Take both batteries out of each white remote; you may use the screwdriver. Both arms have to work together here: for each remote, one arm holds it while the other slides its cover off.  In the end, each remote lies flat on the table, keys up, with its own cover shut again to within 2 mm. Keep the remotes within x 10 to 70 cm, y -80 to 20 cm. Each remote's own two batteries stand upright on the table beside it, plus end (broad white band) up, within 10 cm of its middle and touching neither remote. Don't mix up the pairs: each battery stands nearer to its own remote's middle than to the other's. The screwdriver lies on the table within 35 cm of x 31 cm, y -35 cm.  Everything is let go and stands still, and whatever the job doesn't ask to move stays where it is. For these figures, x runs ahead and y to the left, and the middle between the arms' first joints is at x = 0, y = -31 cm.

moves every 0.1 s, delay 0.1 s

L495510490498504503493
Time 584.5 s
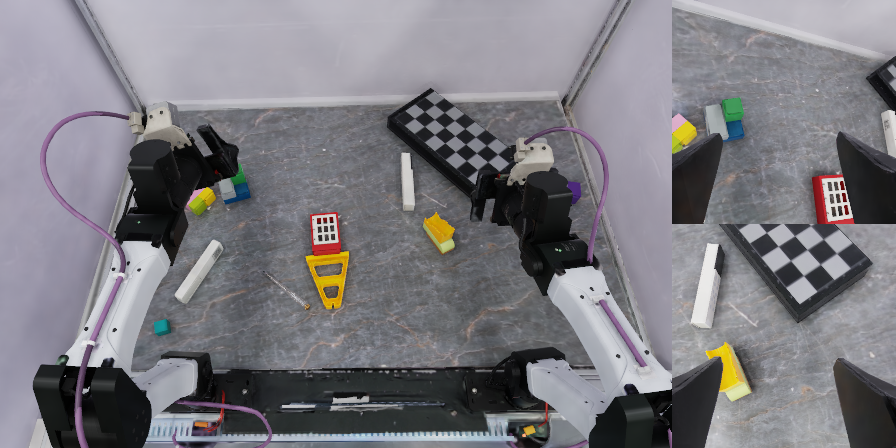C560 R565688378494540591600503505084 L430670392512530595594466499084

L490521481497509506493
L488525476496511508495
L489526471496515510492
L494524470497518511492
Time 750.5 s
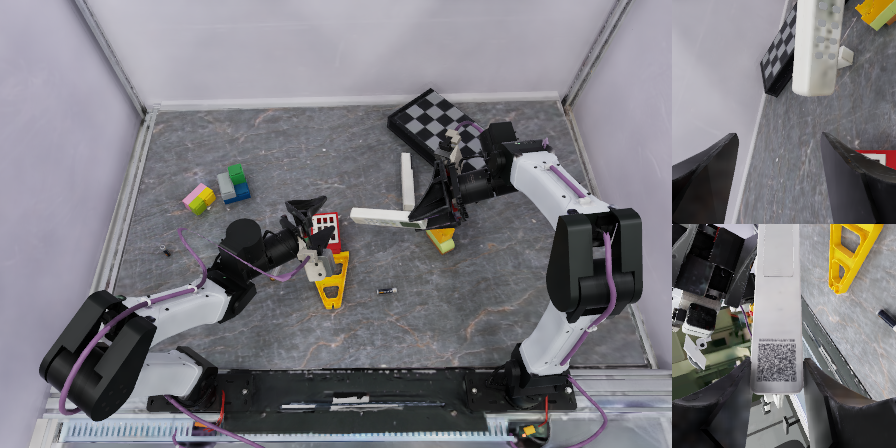C560 R522689363407537499537593500036 L487689369586508550521584450061

R483449516476509510490 L487491511518503496505
R484449516476509510490 L487489510519503496500
R487456511484505510490 L502488500514502497500
R490464505491502510490 L517486490509502499500
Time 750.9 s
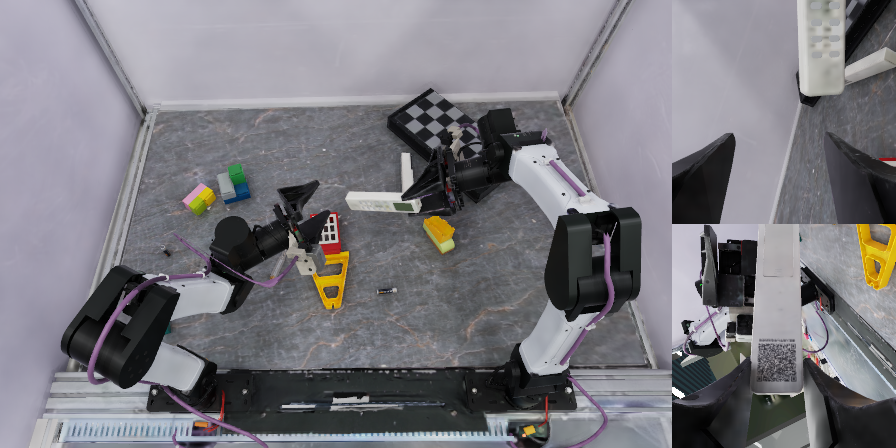C560 R519683369407537502535590472036 L484685374587495549525590464065

R493470500497499510490 L517489488505501500500
R494473499501497510490 L518489490
R494473498503496509490 L512491497501495501500
R494474498504496510490 L513493498499494502500
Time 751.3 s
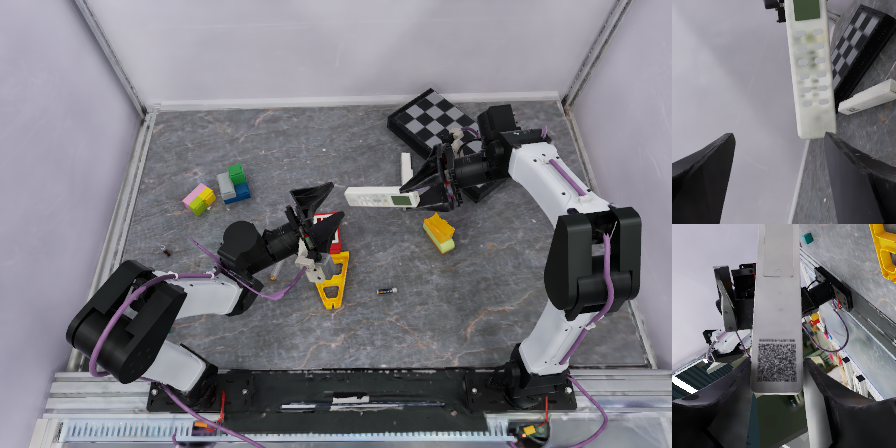C560 R518681370407536503533587464036 L491680370590489543526592469065

R495475497504496509490 L509499499498494503500
R496481496502497508490 L504503502497493504500
R498486496502498505490 L502505503497493504500
R499490497502499504490 L503504502498495504500
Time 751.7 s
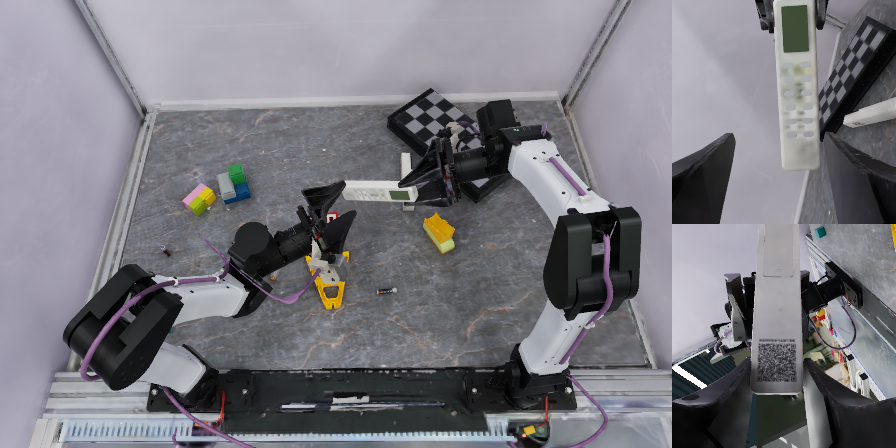C560 R517677370405531501528590466036 L497677367589488543526592470065

R500494498 L503502502498495503500
R500496499 L501502502499495503500
R500497498 L502503502499495503500
R501498498 L502503501499496503500
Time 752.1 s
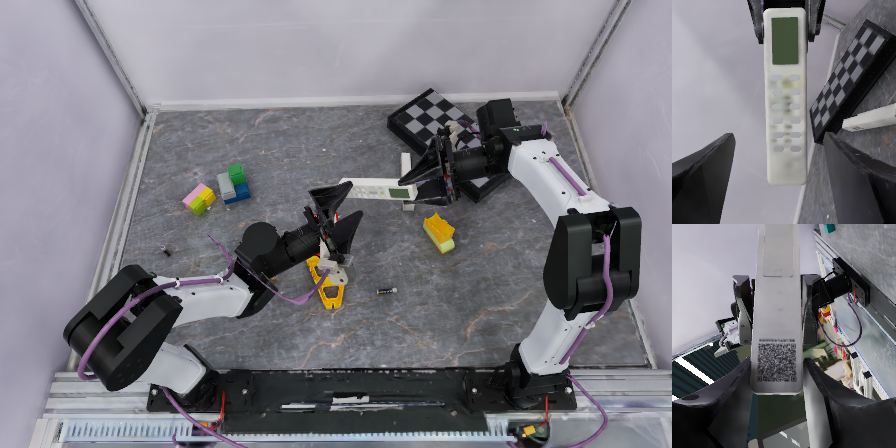C560 R517675370404528501526591467036 L500676366589489544527592470065

R501499498 L501503502499496503500
R501502499 L499505503498496504500
R500504500 L496506504498496504500
R500505500 L495507504498496504500
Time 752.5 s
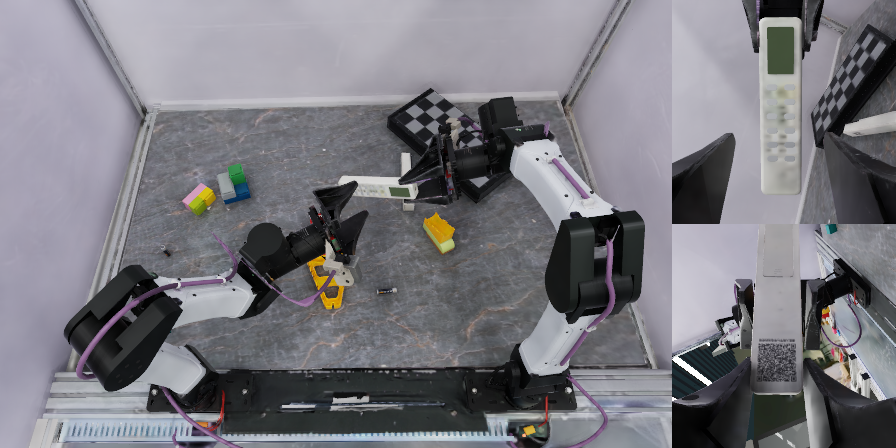C560 R517673369404527501526591469036 L502675366589488544527592470065

R500505500 L494506504499496503500
R500505500 L494505503499496503500
R500505499 L495505503499497503500
R500504500 L495505502499497503500
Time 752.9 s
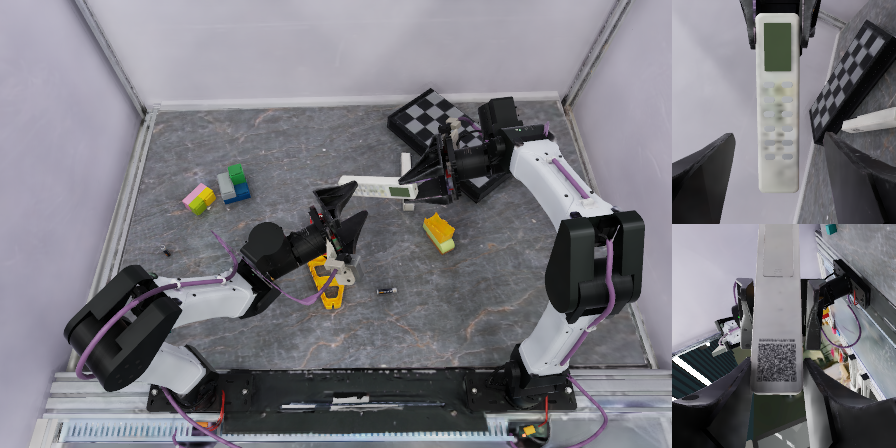C560 R517673370404527501525591469036 L502675366588490546526592470065

R500503500 L497504501
L498504501
L499504500
R500502500 L500503499
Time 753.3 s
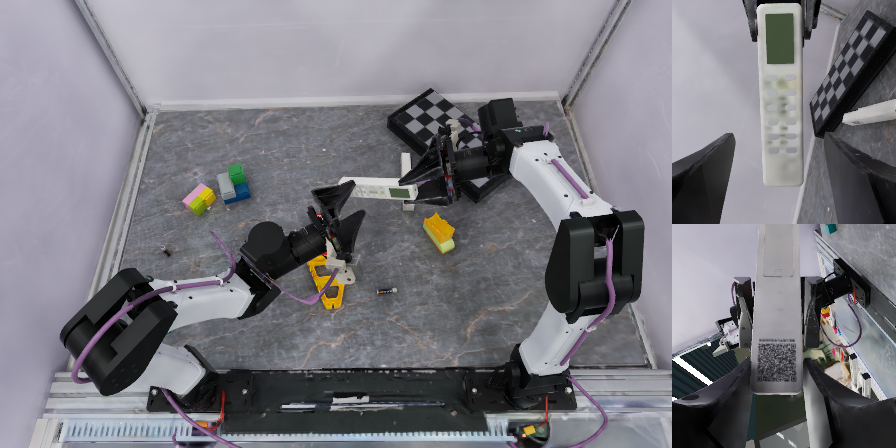C560 R517674369404527501526591468036 L501676367588492548525592470065

hold
hold
hold
hold
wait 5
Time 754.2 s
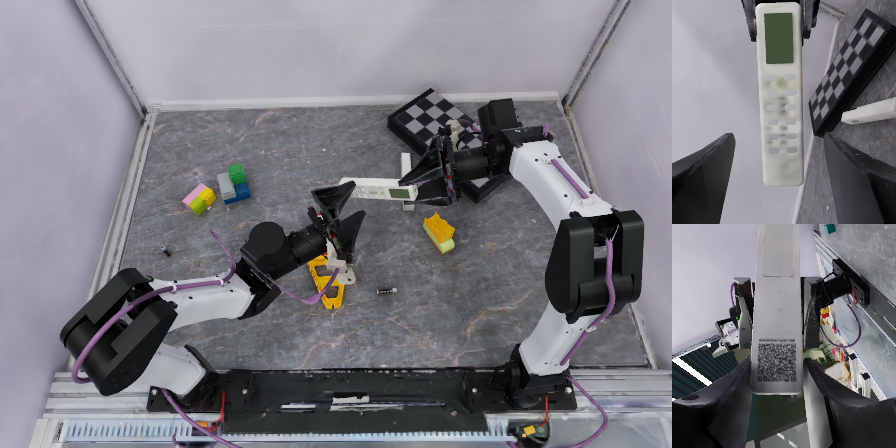C560 R517674369404528501526591468036 L501676367587492548525592470065

hold
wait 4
L505498505
L510498509
L514499512
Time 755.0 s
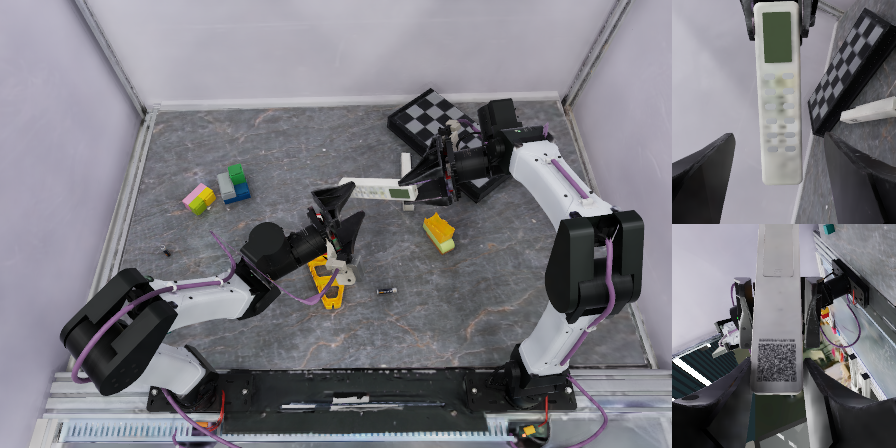C560 R517674369404528501526591468036 L501677367587493548525592470065

L513498512
L512495511
L510493510
L512492511501501498500
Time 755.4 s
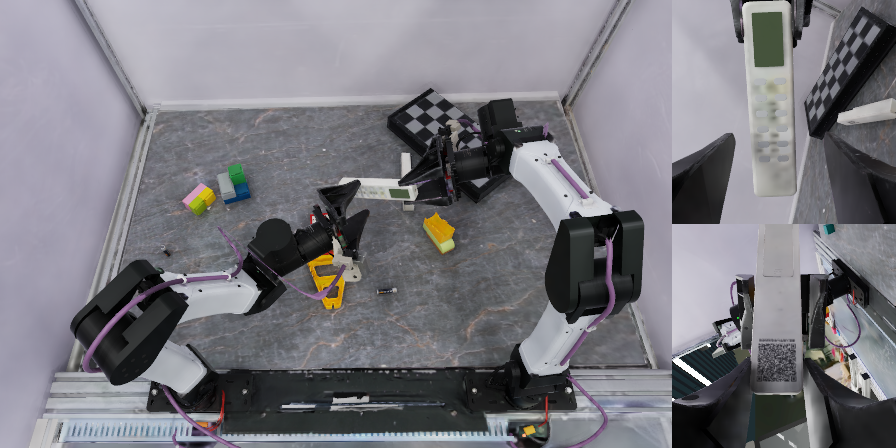C560 R517674369404528501526591468036 L503678369588494548524592469065

L512494511
L512495511
L512495510
L510495508
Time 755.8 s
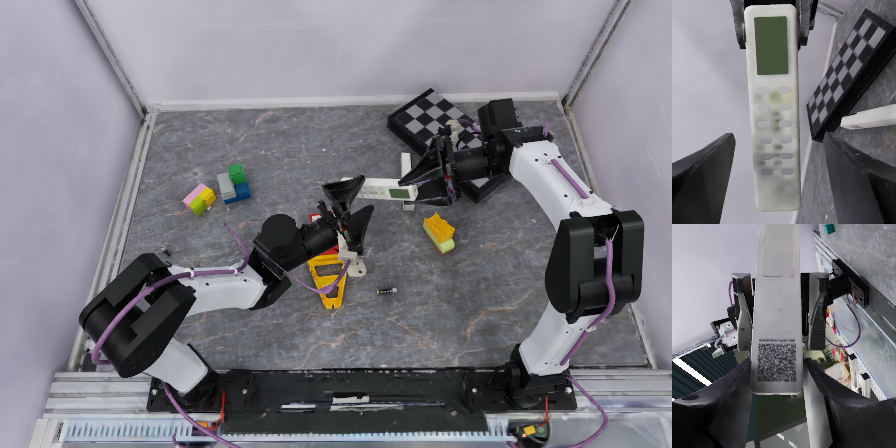C560 R517674369404528501526591468036 L506677371588493548524592469065

L508495506
L506495504
L506495504
L506495504
L506495504
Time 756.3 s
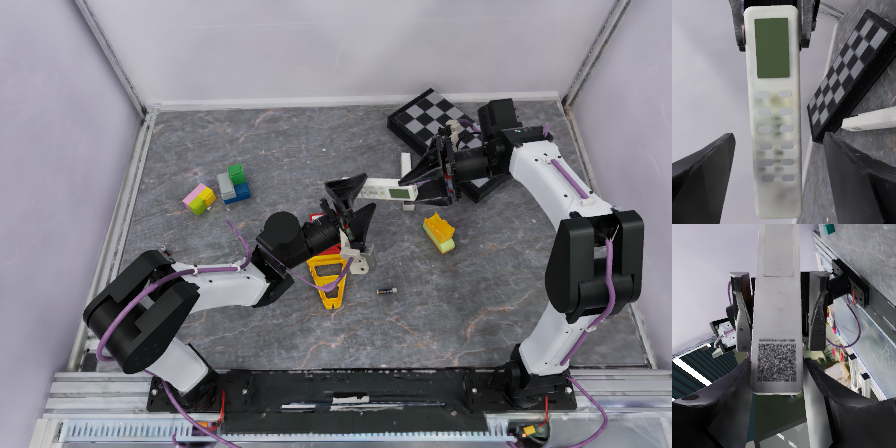C560 R517674369404528501526591468036 L506677372588493548524592469065

L505496503
L503499501
L502501500
hold
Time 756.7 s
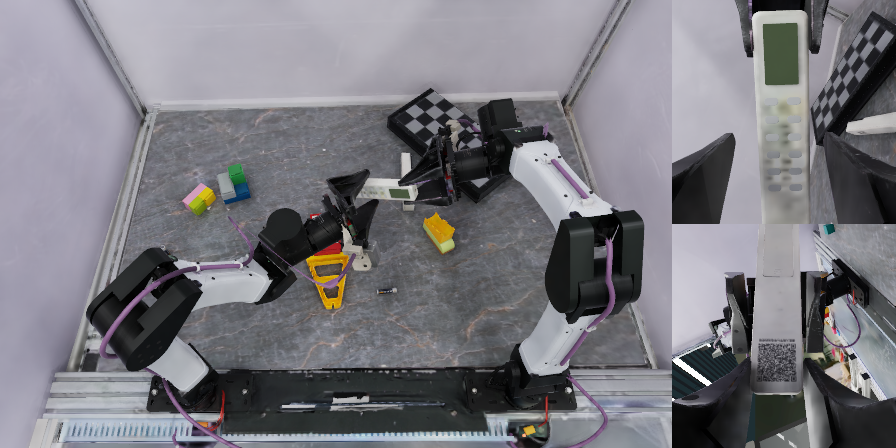C560 R517674369404528501526591468036 L507676373587492548525592470065

hold
hold
hold
L501499499500500500460
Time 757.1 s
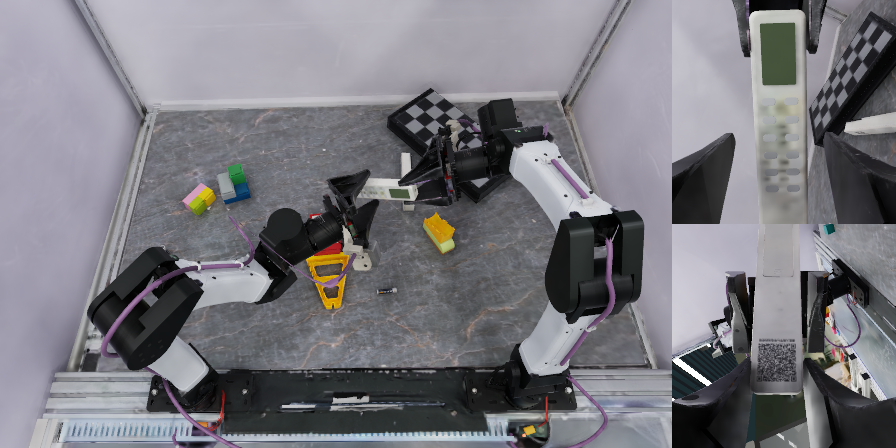C560 R517674369404528501526591468036 L508676373588492548525592469065

L501499499501500500460
L500499500501500500460
L499498501501500500475
L499498500501500500475
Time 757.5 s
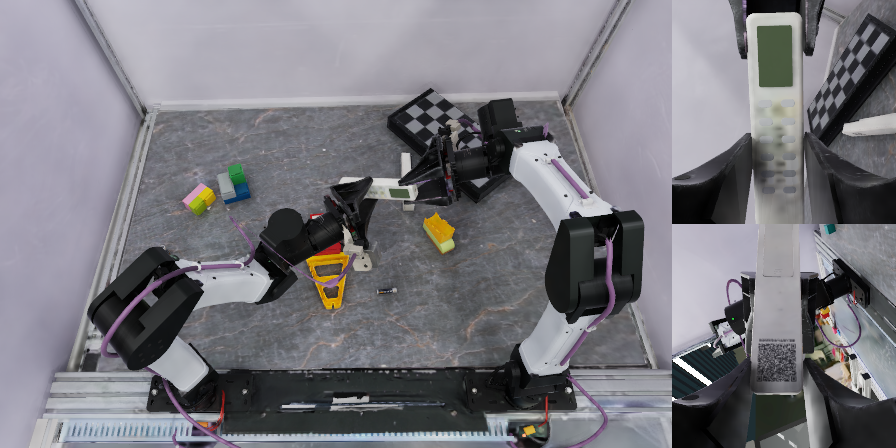C560 R517674369404528501526591468036 L508677373588492547525592469036

L499498500501500500475
hold
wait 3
R500500500500500499527
R500500500500500499527
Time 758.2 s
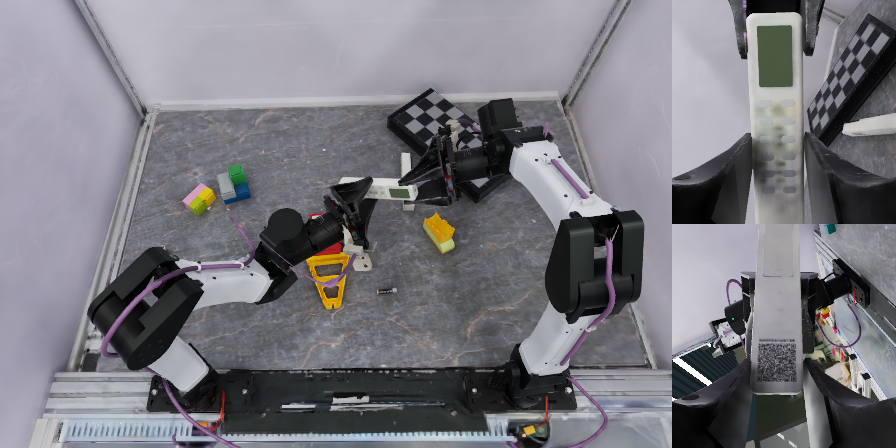C560 R517674369404528501526591468036 L508677373588492547525592469036

R500500500500500499525
hold
hold
hold
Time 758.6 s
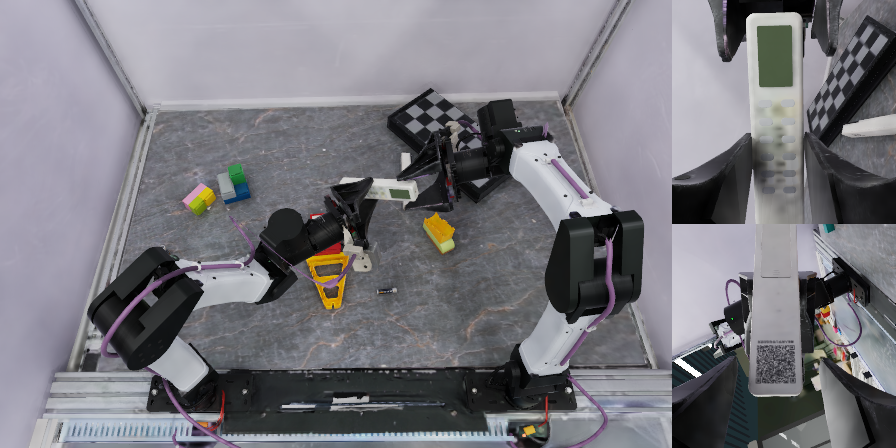C560 R517674369404528501526590466062 L508677372588492546524592469036

R500499502
R515495503
R529490505
R530491506
R530494503504499500500 L489504504
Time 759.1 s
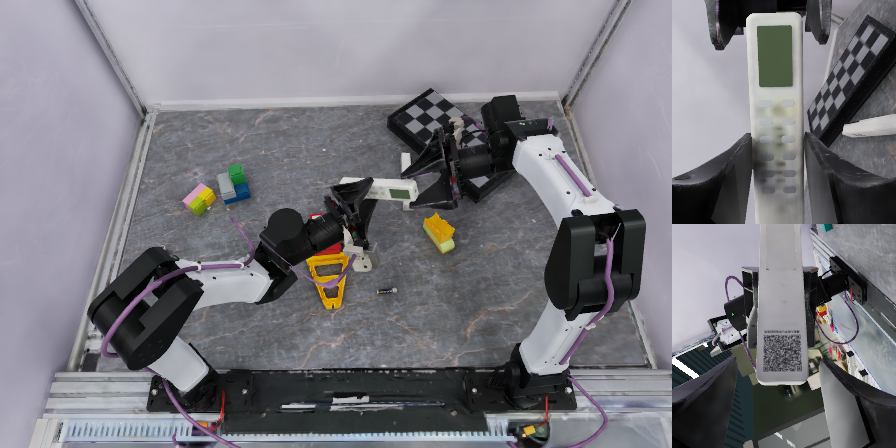C560 R520672370405530502528591469062 L508676372588492546524592469036

R524496495506497499500 L478508507
R520491492513496498500 L466514507495494497490
R521488493520496496500 L458521503489489495490
R522488492523497494500 L458520496484486492490
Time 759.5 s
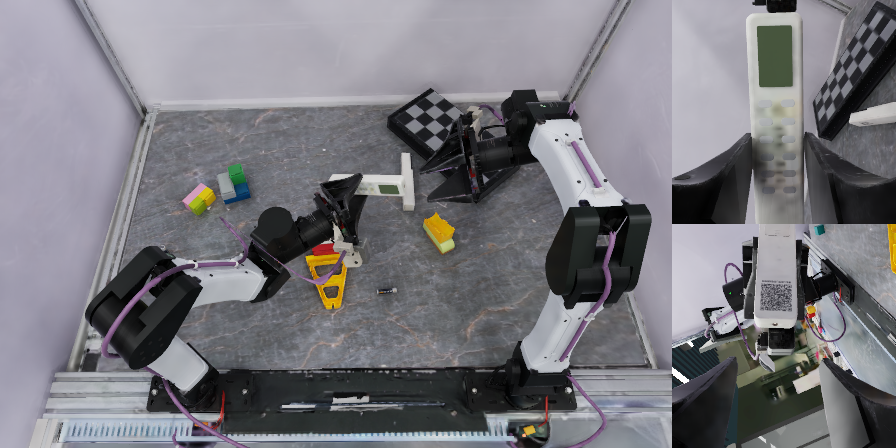C560 R527670370405531502530593477062 L502678375586492550526592470036

R521484491526497493500 L456516497482483489490
R518481488529496492500 L454515500481480488490
R515479487530496492500 L453519502479478488490
R513480487531496492500 L452523503477478489490
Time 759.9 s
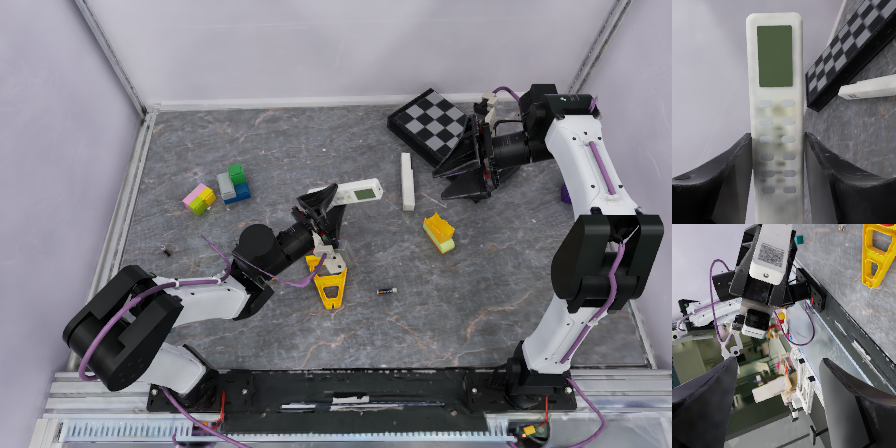C560 R532667368407536507536593498062 L491680373579491561538585463036

R513483489530497492500 L452528503476477490490
R513484492530497492500 L451533502475477491490
R513486493529497492500 L452538501473477491490
R513487495529497492500 L451540500473478492490
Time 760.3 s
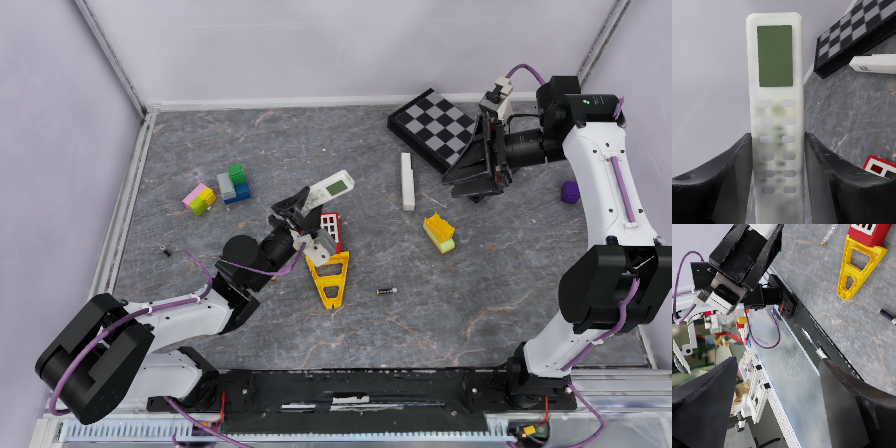C560 R535661364409540514542587524062 L478681373565493576555573460036

R513488496530497491500 L451541500472478492490
R513487497531497491500 L451543498472478492490
R513487497531497491500 L452546497472478492490
R513488497531497492500 L452549495471478492490
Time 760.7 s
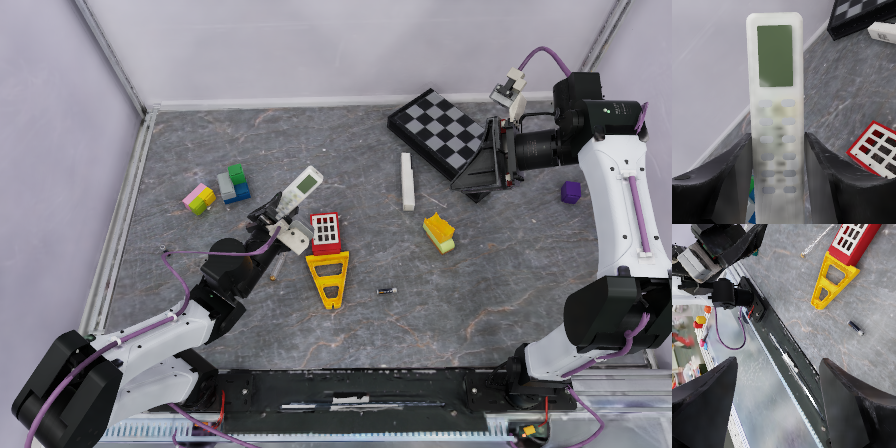C560 R537657360412542521547574547062 L465683373549500587570560461036

R514490498530497492500 L452550494471478492490
R513491498530497492500 L452549493471478492490
R513492499529497491500 L453546493471479492490
R513492499529497491500 L455543492472479492490
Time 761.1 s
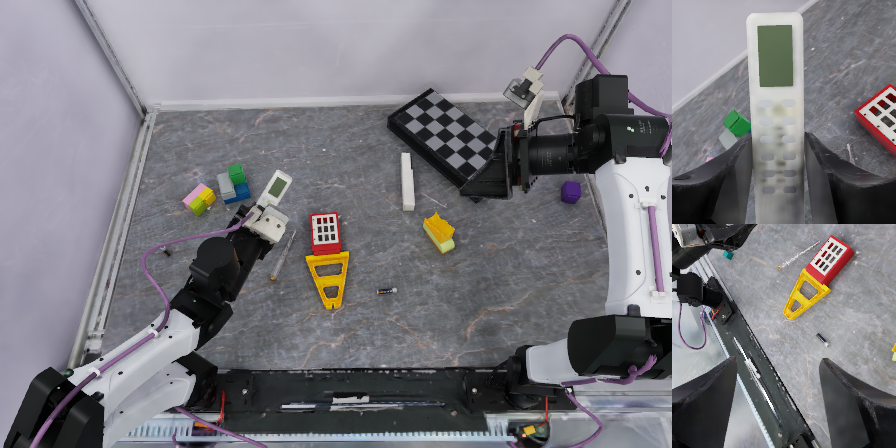C560 R540652357414541530550555567062 L452690372532514594582545465036

R513491500529498491500 L456538493473479491490
R513491500529498492500 L458532492475479490490
R513491500530497491500 L458530492476479489490
R513490501530497491500 L459530490476480489490
